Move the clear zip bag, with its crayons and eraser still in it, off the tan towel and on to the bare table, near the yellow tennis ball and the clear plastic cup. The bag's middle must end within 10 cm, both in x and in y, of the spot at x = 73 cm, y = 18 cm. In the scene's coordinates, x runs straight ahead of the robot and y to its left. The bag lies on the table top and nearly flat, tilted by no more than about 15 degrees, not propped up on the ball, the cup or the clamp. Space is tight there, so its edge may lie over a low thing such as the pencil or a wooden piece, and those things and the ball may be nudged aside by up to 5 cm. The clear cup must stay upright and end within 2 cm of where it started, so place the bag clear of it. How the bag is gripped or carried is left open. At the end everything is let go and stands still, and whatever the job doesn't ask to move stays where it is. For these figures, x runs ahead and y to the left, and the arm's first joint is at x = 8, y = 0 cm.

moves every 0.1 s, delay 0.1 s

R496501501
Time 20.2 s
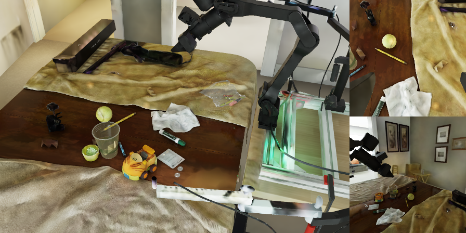C539 R504645530428566521529500596086

R486504502
R472510503500498500500
R458518504500497501500
R448525505501497501500
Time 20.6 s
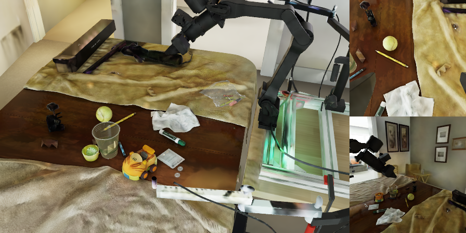C539 R496648531428566520528500596086

R440534504501497501500
R437542503500496501500
R436550501500496501500
R439556498501496501500
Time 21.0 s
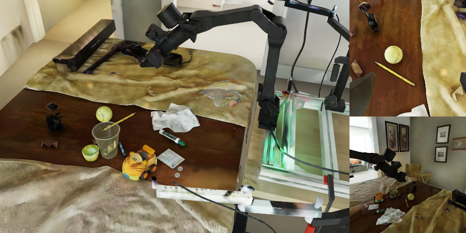C539 R473664532427566517523500597086

R444562495501496501500
R452565494500496501500
R460563492500496501500
R468557491500497501500
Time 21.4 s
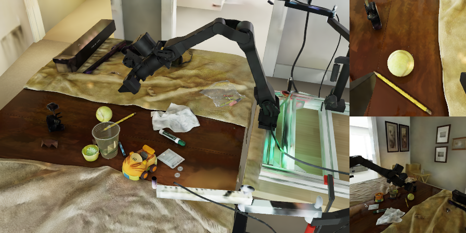C539 R452690529425565513517500598086

R477549492500497501500
R484536493
R491522495
R496507498
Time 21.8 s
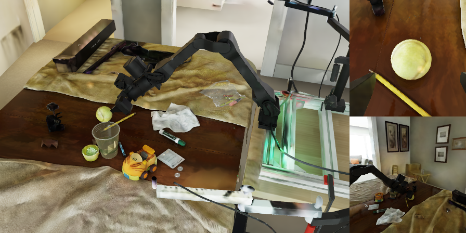C539 R444708526425565510514500599086

R498500499
R499498500
hold
hold
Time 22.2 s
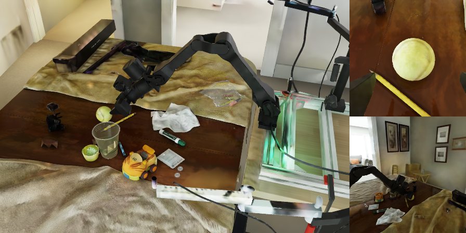C539 R443709525424565510513500599086

hold
R495503500
R491509501
R489510501
R489509502
R489509502
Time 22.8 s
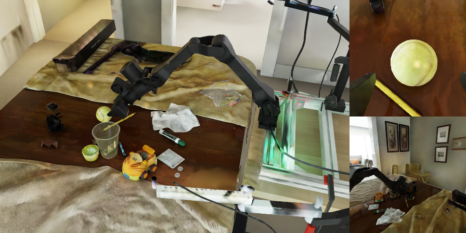C539 R440712526424565510513500599086

R491507501
R491507502
R489508502
R488509502
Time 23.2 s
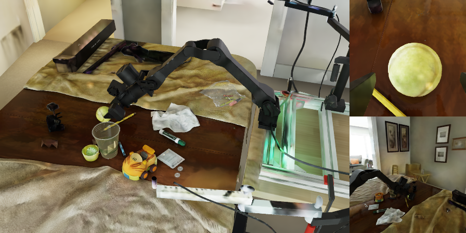C539 R436716526424565510513500599086

R488509502
R489509502
R491507501
R495504501501500500486
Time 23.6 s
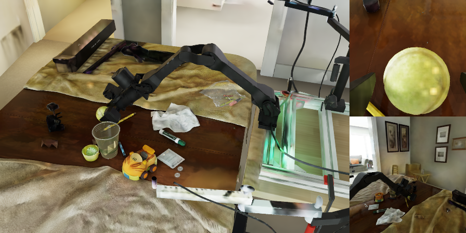C539 R432720527424565510513500599086

R497503501501500500486
R498500501500500500479
R499499500500500500487
R494498500500500500492
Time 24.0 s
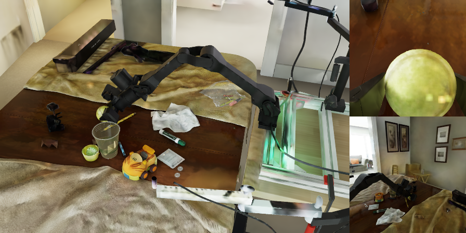C539 R431721527425565511514500599062

R488496501500500500494
R490496501500500500494
R490499501500500500494
R487500501500500500505
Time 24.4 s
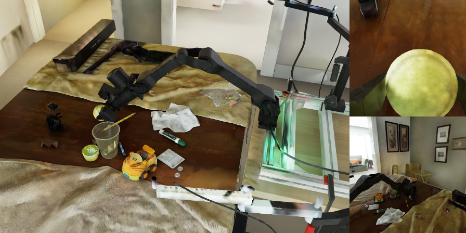C539 R427720527425565510514500599061

R490499502
R490499501
R487500502
R491500502
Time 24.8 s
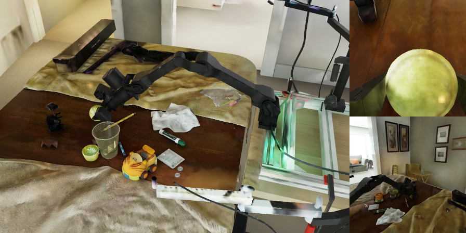C539 R423721528425565510514500599061

R495500501
R496503502
R496501500500500501514
R499503500
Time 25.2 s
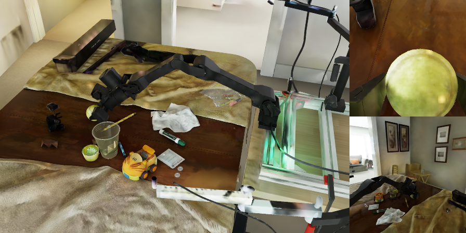C539 R420721528425565510514500599063

R501500500500500500516
R501497500500500499505
R511476498500500500508
R523461496
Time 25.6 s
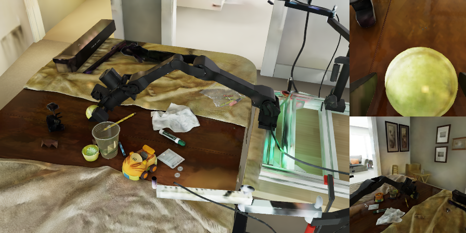C539 R421720528425565510514500599083

R529452495
R530453495
R518471497
R506490499
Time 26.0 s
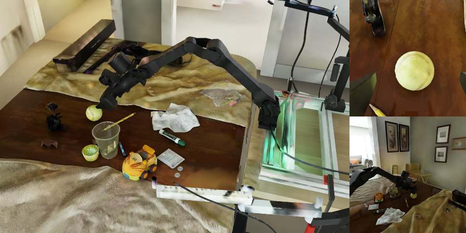C539 R431702527424565510514500599085

hold
hold
hold
hold
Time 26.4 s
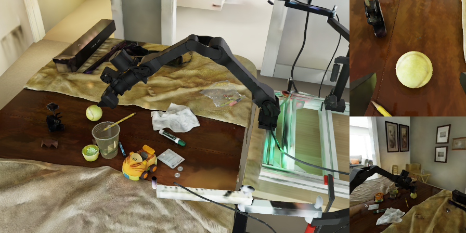C539 R432701526425565510514500599085

hold
R501499502
R504502507502499498500
R508503516503499496500
R514504525505498494500
R519506531506497492500
R525507537507496491500
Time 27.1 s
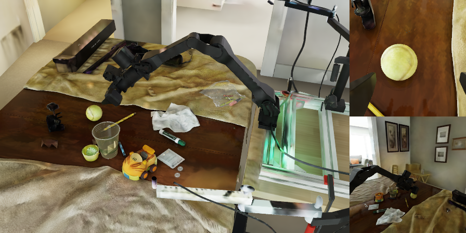C539 R436702534428569512511494599085

R530510541507495489500
R536509544507495488500
R541509546507494487500
R547509546506493486500
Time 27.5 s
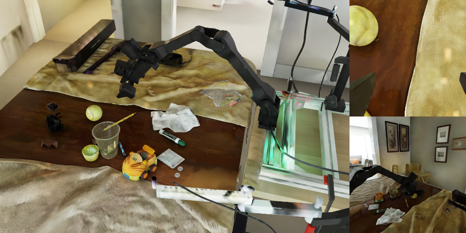C539 R448705551438577515503484599085

R552508545505491486500
R557508543504491485500
R560507540502490486500
R564505536501489487500
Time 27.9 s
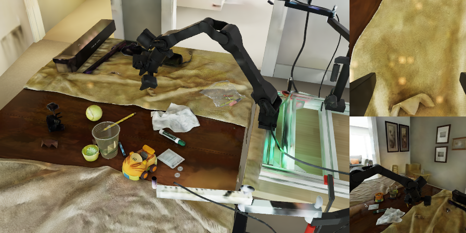C539 R469708569452587513487478597085

R565504531499489488500
R566502525498489489500
R566500520497488490500
R565499514495488492500
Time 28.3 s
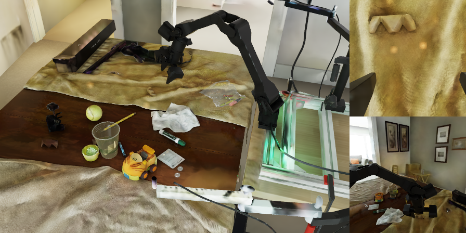C539 R494709582465594505469484594085

R563497510494489494500
R559496506494489496500
R555495502494490497500
R551493497494490499500
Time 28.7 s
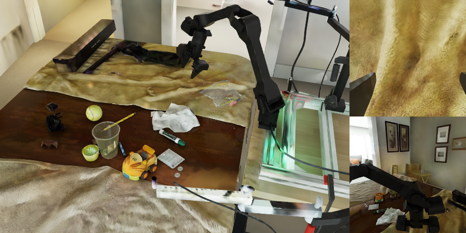C539 R519707586472596492454494589085

R547493495493491500500
R541492494494492501500
R535492493495493502500
R530493492496494503500
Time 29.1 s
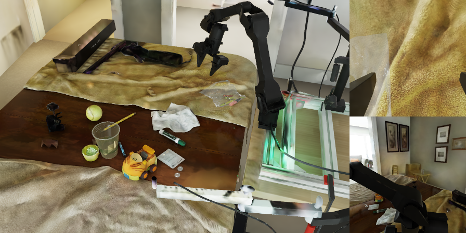C539 R537703585473594481444501583085

R525494493496495503500
R519495494497496502500
R514496495497498501500
R507498496
